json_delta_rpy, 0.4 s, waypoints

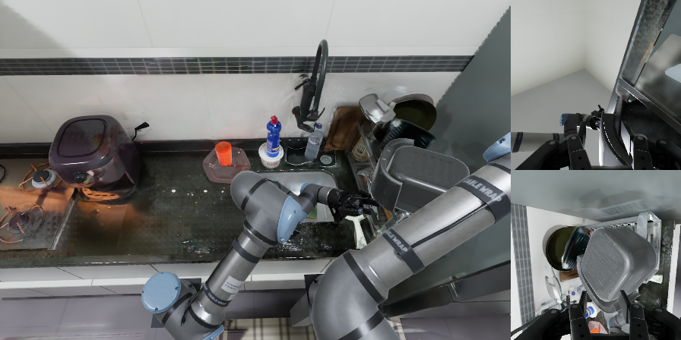R 168 -581 573, 62 0 -78, -78 0 -62, 47. L 242 -421 250, -58 -54 60, 63 -77 -10, 50. Camera -158 13 1083, 56 -3 -83, -3 -100 1

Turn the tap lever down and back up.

{"right": {"position": {"x": 0.0, "y": 0.0, "z": -0.2}, "grip": 0.53}, "left": {"position": {"x": 14.1, "y": 59.3, "z": -7.7}, "rotation": {"roll": 2.2, "pitch": -2.5, "yaw": 0.0}}}
